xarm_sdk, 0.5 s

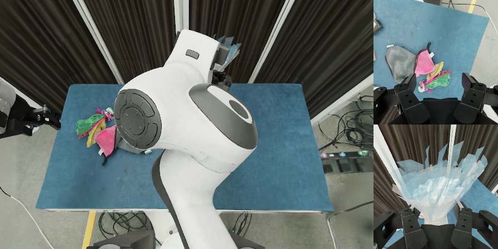R 505 -87 471, 70 -32 -64, -44 -90 -3, 51. L 395 377 346, 0 0 -100, -25 97 0, 72. Camera 182 -44 885, 39 2 -92, 2 -100 -2
right.set_servo_cartesian([504.6, -87.0, 470.7, -177.2, -50.5, -28.0])
right.set_gripper_position(507)
left.set_servo_cartesian([395.2, 377.3, 345.7, -179.9, -0.2, -165.7])
left.set_gripper_position(719)

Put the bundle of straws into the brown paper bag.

right.set_servo_cartesian([508.2, -84.2, 435.4, -177.4, -50.4, -27.9])
right.set_gripper_position(109)
left.set_servo_cartesian([395.0, 377.3, 345.8, -179.9, -0.2, -165.7])
left.set_gripper_position(720)
